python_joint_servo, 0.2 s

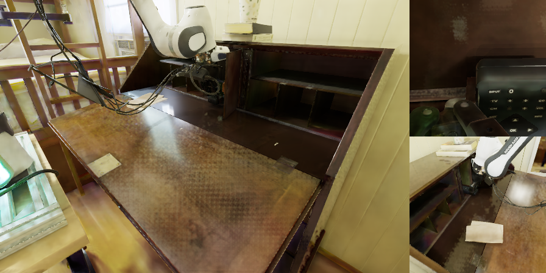R joints -26 36 18 -108 -18 162 5, 702 -89 20, 31 1 -95, 2 100 2, 56. Camera 88 -655 286, 61 63 -48, 72 -70 0
arm.servo_j([-0.445, 0.634, 0.307, -1.892, -0.306, 2.833, 0.082])
arm.gripper.move(0.056)

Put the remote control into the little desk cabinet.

arm.servo_j([-0.430, 0.635, 0.285, -1.885, -0.337, 2.825, 0.115])
arm.gripper.move(0.016)
